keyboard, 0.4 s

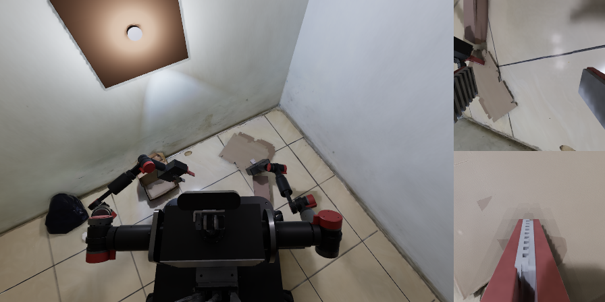R 164 1465 673, -25 87 42, 85 0 52, 0. L -224 1259 514, 62 79 1, -77 60 -22, 70. Camera 1490, 0 88 48, 100 0 0

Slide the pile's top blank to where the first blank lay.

R> a4 f1 s2 k1 l1
